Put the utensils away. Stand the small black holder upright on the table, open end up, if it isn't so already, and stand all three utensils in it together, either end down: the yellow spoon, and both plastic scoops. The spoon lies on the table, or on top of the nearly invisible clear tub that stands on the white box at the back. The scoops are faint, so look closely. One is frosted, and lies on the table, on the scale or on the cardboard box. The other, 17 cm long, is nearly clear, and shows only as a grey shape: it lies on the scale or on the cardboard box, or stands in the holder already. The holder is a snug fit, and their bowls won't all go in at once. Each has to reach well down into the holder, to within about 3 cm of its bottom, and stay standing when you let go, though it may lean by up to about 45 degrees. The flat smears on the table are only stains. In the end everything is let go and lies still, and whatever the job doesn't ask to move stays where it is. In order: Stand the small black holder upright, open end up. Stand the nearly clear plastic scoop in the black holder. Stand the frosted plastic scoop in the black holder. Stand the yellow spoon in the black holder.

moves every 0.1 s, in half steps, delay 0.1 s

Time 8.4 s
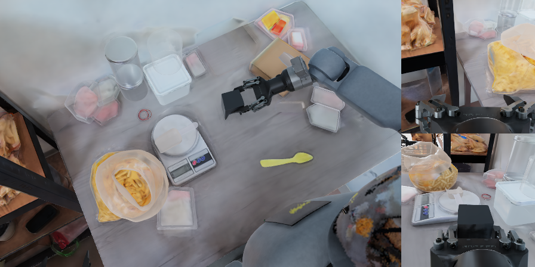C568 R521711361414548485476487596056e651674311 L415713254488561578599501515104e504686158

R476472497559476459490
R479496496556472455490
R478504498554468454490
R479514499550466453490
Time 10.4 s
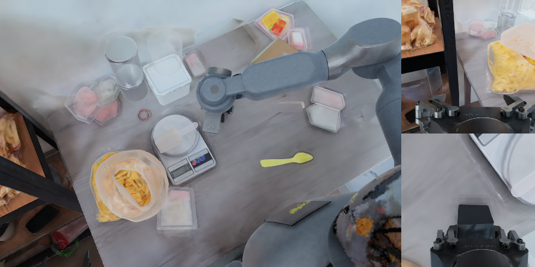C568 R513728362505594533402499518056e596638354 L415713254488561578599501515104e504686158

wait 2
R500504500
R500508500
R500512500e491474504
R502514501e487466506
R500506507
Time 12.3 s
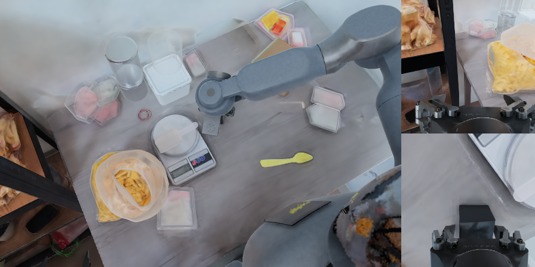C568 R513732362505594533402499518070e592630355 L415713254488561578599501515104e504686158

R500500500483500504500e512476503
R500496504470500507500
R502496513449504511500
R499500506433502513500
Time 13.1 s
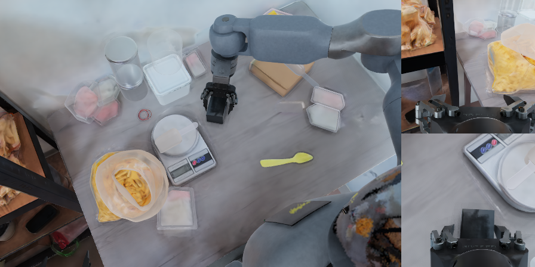C568 R513730360493595470402498517072e599633355 L415713254488561578599501515104e504686158

R499502509487502502471
R496500507496502502471
R497500498499502502479
R498500496499502502488
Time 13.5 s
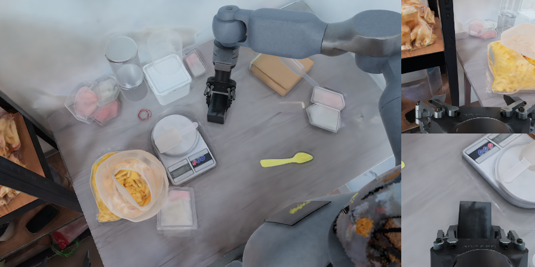C568 R513731362491592461402499518055e596634354 L415713254488561578599501515104e504686158

R496500495497502501488
R498500496498502499488
hold
hold
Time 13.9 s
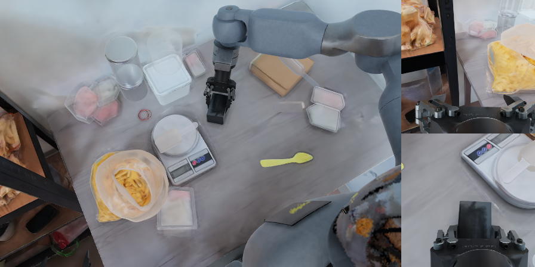C568 R513730362491592461402499519055e596634355 L415713254488561578599501515104e504686158

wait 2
R500486500
R500472500
R496458502504492512490
R495452504508484521490e540456504
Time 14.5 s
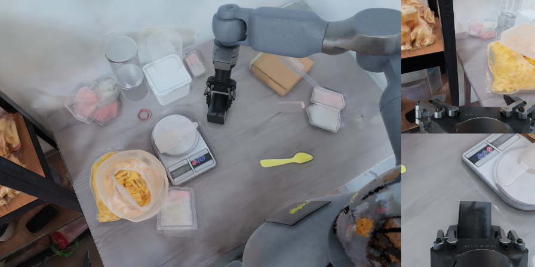C568 R513728361491592461402498518055e598632355 L415713254488561578599501515104e504686158

R498466503514472534490e564464499
R497480501521460546490
R503492495523458547490
R499494490523460547490
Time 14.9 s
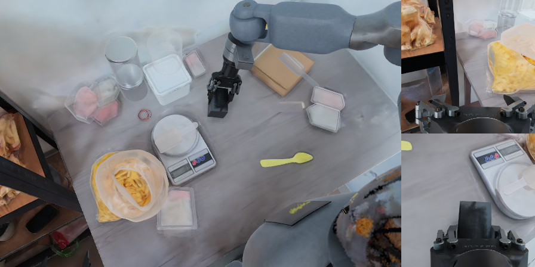C568 R513722363474591469405471495055e611628354 L415713254488561578599501515104e504686158

R497496489521464541490
R501498491520470536490
R498496492521474531490
R498496492520474529490
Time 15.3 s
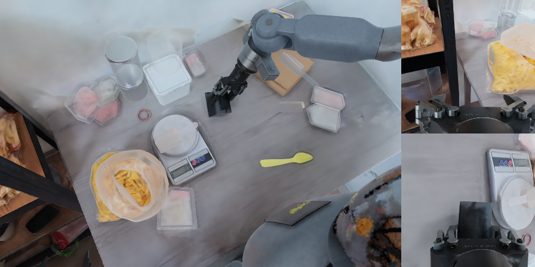C568 R513722363455586476421449465055e626632350 L415713254488561578599501515104e504686158

R497496493521476527490e537492485
R502496501525478525490
R498494499525478527490
R498496496527476528490
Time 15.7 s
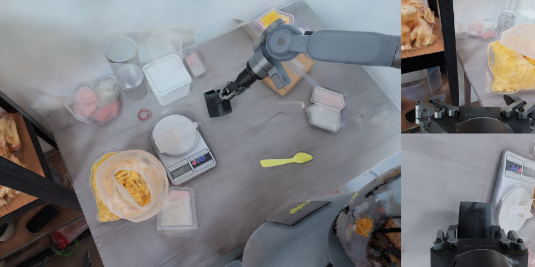C568 R513722363442579481441443443055e635632346 L415713254488561578599501515104e504686158

R499498497530476531490e535496482
R501498498535476531490e535494482
R504498498539474531490
R499496497544474535490
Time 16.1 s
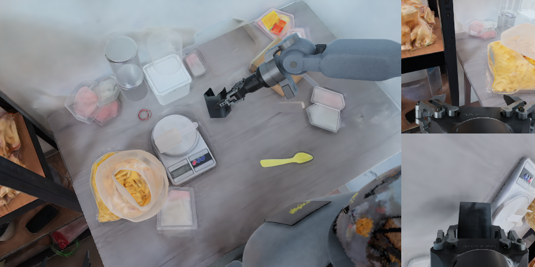C568 R513722363428568488466451420055e642633342 L415713254488561578599501515104e504686158

R504504498547476534490
R503502495547478534490
R504504498545482530490
R504508500544484527490
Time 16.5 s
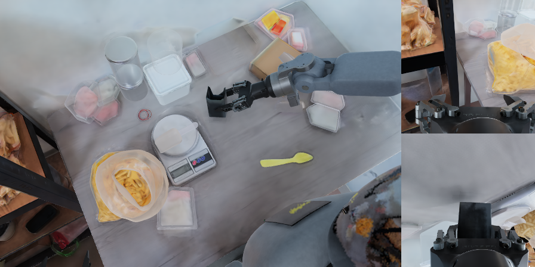C568 R513722363414551496492478403055e648636338 L415713254488561578599501515104e504686158

R504514505533490518490e506530487
R506522506521496511490e501530491
R499512506509500508490
R501512506
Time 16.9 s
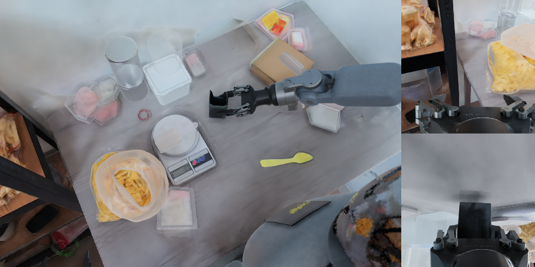C568 R514725363408540499500498400055e649640336 L415713254488561578599501515104e504686158

R501506506
R500502504
R500500504
R500498504
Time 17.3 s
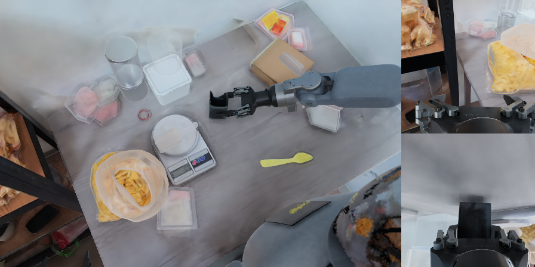C568 R514726363408539499500499400055e648641336 L415713254488561578599501515104e504686158

R500498504
R500498504
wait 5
R500504500
R500508500
R500512500
R501512498
R501512498
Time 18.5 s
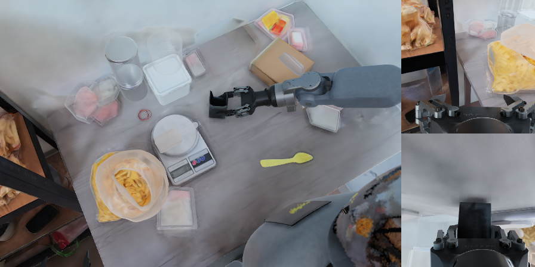C568 R514728364408539500500499400055e648642337 L415713254488561578599501515104e504686158

R499512497
R499510497
R502512497
R502514497
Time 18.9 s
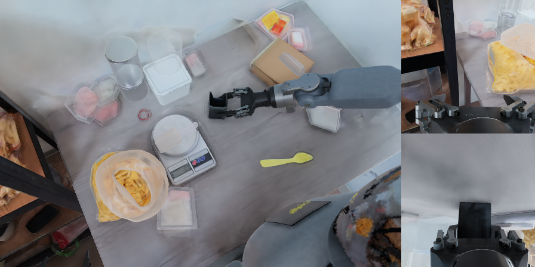C568 R513729364408539500500499400055e647643337 L415713254488561578599501515104e504686158

R500500500
R500500500500500500490
hold
hold
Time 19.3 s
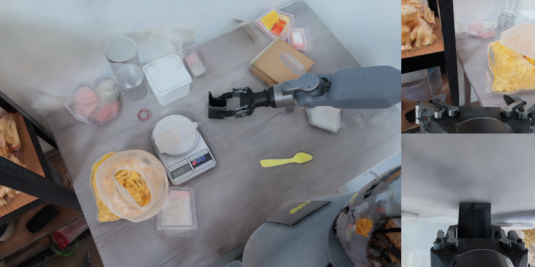C568 R513729364408538500500499400055e647643337 L415713254488561578599501515104e504686158

hold
hold
R501502498500500500530
R501500498500500500530
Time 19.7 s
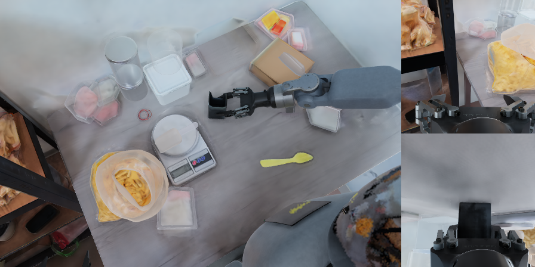C568 R513729364408538500500499400058e647643337 L415713254488561578599501515104e504686158

R501500498500500500523
R503500499500500500507
R514490500
R527480498
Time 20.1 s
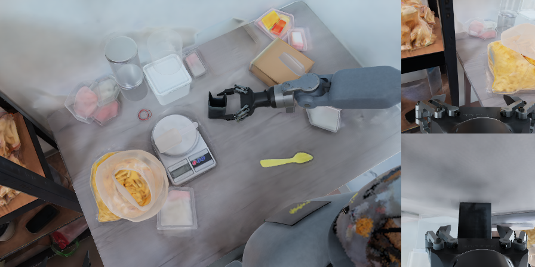C568 R514729364408538500500499400084e648642336 L415713254488561578599501515104e504686158

R543464499
R552452499
R549454500
R539460501
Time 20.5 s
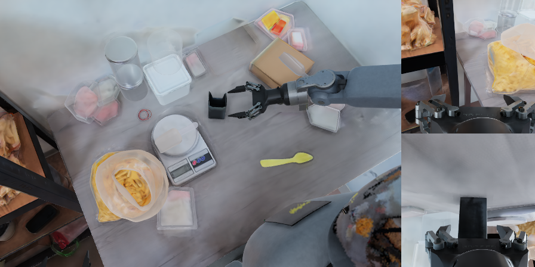C568 R523723364408539500499499400084e655637332 L415713254488561578599501515104e504686158

R517474499
R503488502
R496494500
R497494501
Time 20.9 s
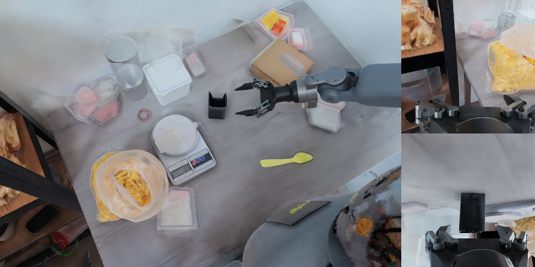C568 R527719364408539500499499400084e658634329 L415713254488561578599501515104e504686158

R497496501
R497496501
hold
hold
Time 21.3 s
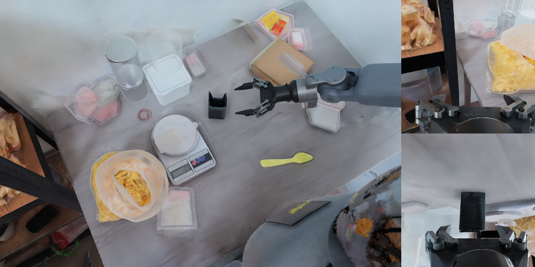C568 R527719364408538500499499400084e659634329 L415713254488561578599501515104e504686158

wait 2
R517494496485508498491
R530486493471518498491
R553476490454530498489
R565470482441536496494
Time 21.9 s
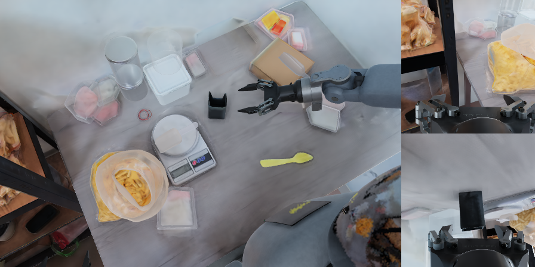C568 R531716363408539503489483402076e662631326 L415713254488561578599501515104e504686158

R573470481436540498493
R569470484436544501500
R568472488437546503494
R567476490436546505500
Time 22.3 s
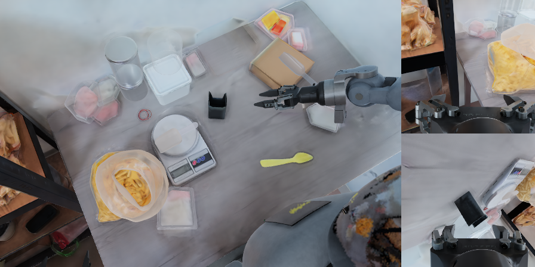C568 R545709361411543512462441429068e672622313 L415713254488561578599501515104e504686158

R567484494437546506494
R565486498439546507495
R562492498441546508493
R560494502443546509495e510456461
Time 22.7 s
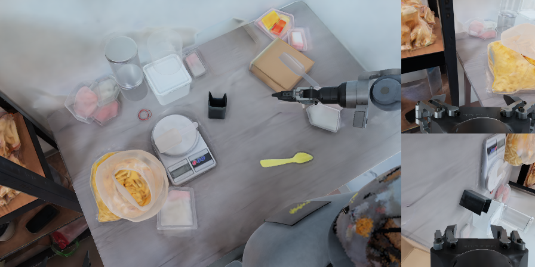C568 R558704361414546522450416479061e678614301 L415713254488561578599501515104e504686158

R559498504445546513494e505456470
R559500508447546514500
R559506508446546516495
R554504512447544517500
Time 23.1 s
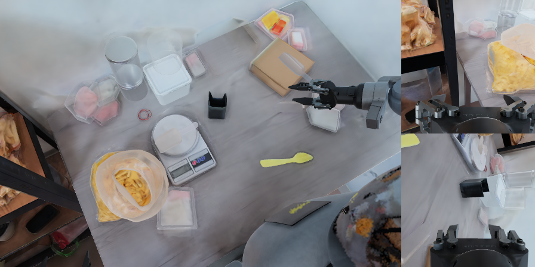C568 R569702364418547532462413532055e680607294 L415713254488561578599501515104e504686158

R553508514449544518500
R552508518451546519500
R553514521452546520500
R551514524453546523500e494480501
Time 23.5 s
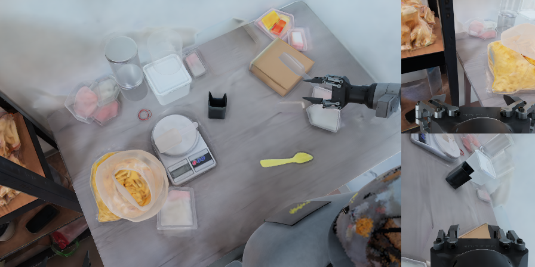C568 R579702369423548541493429570053e680603290 L415713254488561578599501515104e504686158

R550518526455546524500e493482507
R549520528455544524500
R548522529455544527500
R547522534459546529500
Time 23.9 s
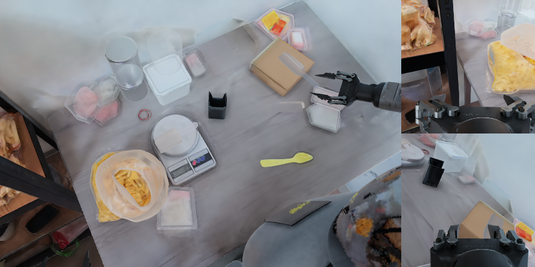C568 R588704375428549550532459586053e679601291 L415713254488561578599501515104e504686158

R541526532461542530500
R538524530463540529500
R529518525474528519500
R519514514484518511500
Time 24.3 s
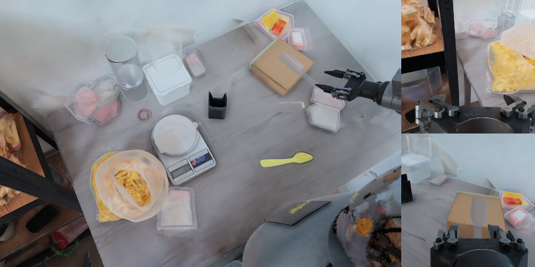C568 R596708382434549557562493578053e679602293 L415713254488561578599501515104e504686158

R509508508492508505500
R504506500e496496510
R504504500e496494507
R504506498
